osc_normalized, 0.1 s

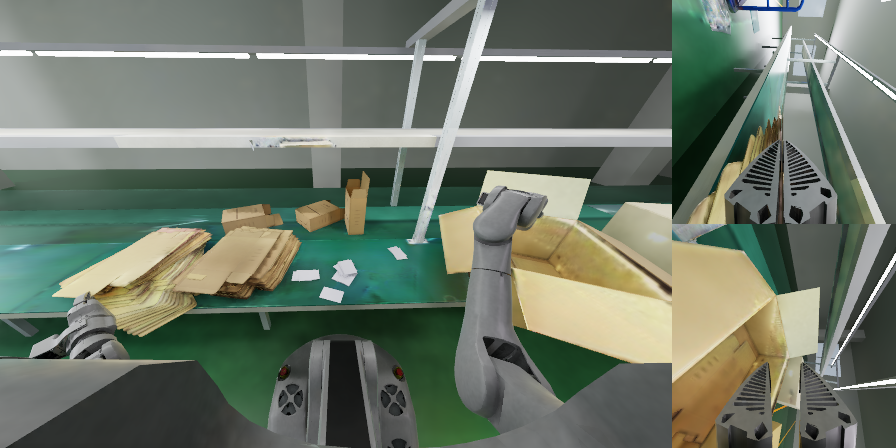R 320 -595 324, 55 -76 -34, 20 -28 94, 54. L 182 829 88, 62 78 -5, -2 9 100, 3. Base. Head 0 30. Camera -236 26 609, 86 0 -51, 0 -100 0

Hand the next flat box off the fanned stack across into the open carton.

[0.022, 0.070, 0.010, -0.005, -0.022, 0.066, 0.08, -0.009, 0.005, 0.050, 0.000, 0.000, 0.000, 1.00, 0.000, 0.000, 0.000, 0.000, 0.000]
